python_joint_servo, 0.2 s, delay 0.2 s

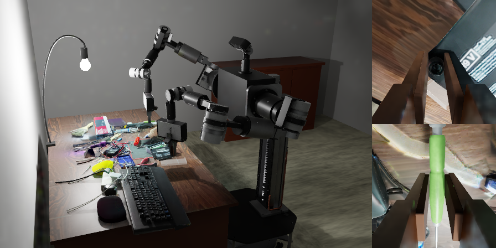R joints 29 62 -36 -94 116 69 -120, 437 -378 80, 0 0 -100, 11 99 0, 11. L joints -17 82 7 -91 -110 84 -119, 457 155 93, -5 -3 -100, 61 -79 0, 11. Camera 947 1676 824, -32 -88 -34, -94 34 0
right.servo_j([0.511, 1.090, -0.629, -1.643, 2.024, 1.200, -2.099])
right.gripper.move(0.011)
left.servo_j([-0.295, 1.433, 0.117, -1.585, -1.919, 1.471, -2.073])
left.gripper.move(0.011)

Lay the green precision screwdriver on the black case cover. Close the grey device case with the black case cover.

right.gripper.move(0.005)
left.servo_j([-0.364, 1.751, 0.203, -1.387, -2.002, 1.384, -2.422])
left.gripper.move(0.000)
